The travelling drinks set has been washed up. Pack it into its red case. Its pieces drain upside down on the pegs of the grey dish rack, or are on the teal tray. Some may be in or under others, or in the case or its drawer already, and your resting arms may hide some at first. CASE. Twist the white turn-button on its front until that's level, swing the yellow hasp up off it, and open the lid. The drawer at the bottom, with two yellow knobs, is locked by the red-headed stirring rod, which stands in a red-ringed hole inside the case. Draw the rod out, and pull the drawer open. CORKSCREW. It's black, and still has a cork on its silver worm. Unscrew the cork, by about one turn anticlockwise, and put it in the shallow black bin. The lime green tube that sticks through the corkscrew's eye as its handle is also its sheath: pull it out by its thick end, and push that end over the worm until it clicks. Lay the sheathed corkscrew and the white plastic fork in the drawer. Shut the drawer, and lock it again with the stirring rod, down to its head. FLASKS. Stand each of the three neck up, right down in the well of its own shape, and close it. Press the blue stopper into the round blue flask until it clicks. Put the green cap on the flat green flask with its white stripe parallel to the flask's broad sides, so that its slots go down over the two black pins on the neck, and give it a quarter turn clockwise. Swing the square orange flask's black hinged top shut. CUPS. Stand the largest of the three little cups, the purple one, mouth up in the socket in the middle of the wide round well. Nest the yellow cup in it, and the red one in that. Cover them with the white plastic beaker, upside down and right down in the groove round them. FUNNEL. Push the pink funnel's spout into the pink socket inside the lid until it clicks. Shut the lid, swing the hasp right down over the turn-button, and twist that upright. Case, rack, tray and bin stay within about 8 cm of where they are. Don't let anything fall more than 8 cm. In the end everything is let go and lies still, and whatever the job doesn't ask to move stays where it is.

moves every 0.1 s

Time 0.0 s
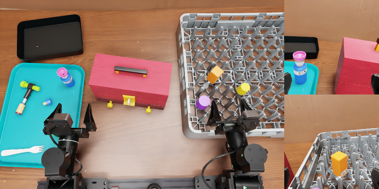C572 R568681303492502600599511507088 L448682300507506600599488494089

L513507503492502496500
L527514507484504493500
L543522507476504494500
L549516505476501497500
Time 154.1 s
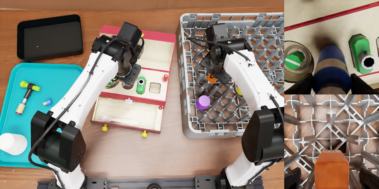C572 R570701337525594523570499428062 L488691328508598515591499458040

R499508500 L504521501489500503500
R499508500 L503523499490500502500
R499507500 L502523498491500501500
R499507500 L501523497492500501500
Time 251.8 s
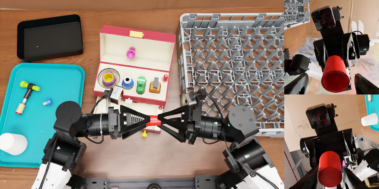C572 R510653281402505516500596472026 L504654280600503506503400501050

L501495500
L500495500
L500495501
L500496500
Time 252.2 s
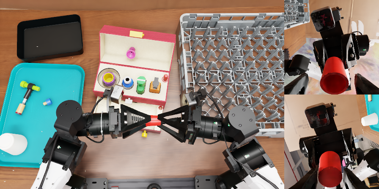C572 R510653281402505516500596472026 L505653280600503506503400501050

hold
hold
hold
L500500500500500500473
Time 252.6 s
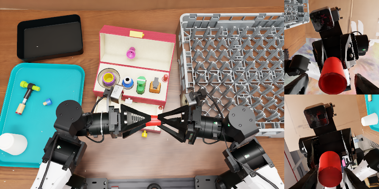C572 R510653281402505516500596472026 L505653280600503506503400501044

L500500500500500500473
L500500500500500500487
L500500500500500500494
L500500500500500500494
L500500500500500500494
L500500500500500500504
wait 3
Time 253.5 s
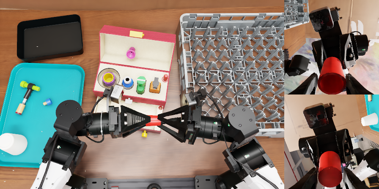C572 R510653281402505516500596472026 L505653280600503506503400501030

R500500500500500500524
R500500500500500500524
R500500500500500500513
hold
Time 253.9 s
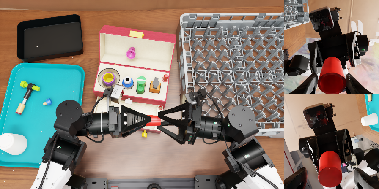C572 R510653281402505516500596472050 L505653280600503506503400501030

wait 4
R511500501500501499500 L484497500502500500500
R522501502501502499500 L469494500504499500500
R526499499 L471495525504492505500
R523497493503497500500 L482495546504488509500
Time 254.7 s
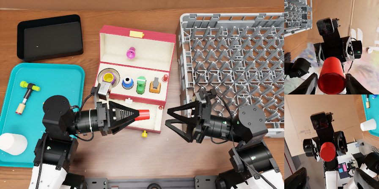C572 R517654283403506522499596471050 L497651286599506514506400505030

R519500511508505495500 L491501564507485517500
R517500530514514489500 L493512575507481524500
R524503546523522478500 L490524576510482533500
R534507558528529469500 L487529575512485539500
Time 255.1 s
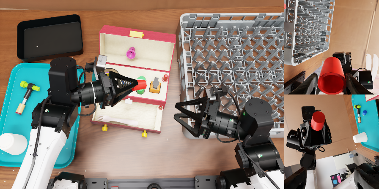C572 R523657290408517535508597475050 L495656308590532529529405513030

R546515558531529458500 L480541568511491547500
R554519554530526451500 L473549563508496552500
R562521543527520444500 L465553551506505556500
R567521535522515440500 L460553542504512557500
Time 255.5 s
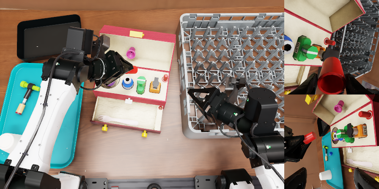C572 R538668303435546560547587485050 L489670326562573529572432516030

R571520522516508437500 L456549530501520556500
R573517514510503435500 L453545523498526555500
R574513503504497435500 L454539515495529550500
R575510495498493435500 L455536511493530545500
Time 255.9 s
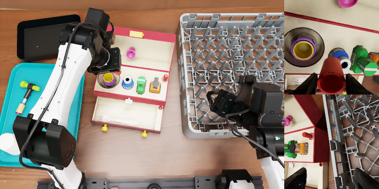C572 R559677304473574562588545485050 L477684332522597512598478499030

R562505489496491445500 L467534507495522531500
R549502486495489455500 L477534506498514520500
R532497491497492471500 L486524500498508511500
R520493497500495483500 L492518495496505507500
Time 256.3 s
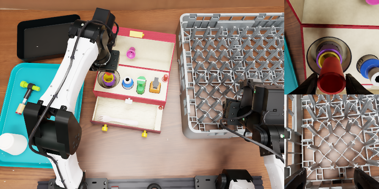C572 R571680299498584555600507493050 L471690335504599510599497485030

R511490501502498491500 L495515492495503505500
R507491501502499494500 L497515493495502503500
R506491501502500496500 L497515492495502503500
R504491501502500497500 L497515492495502502500
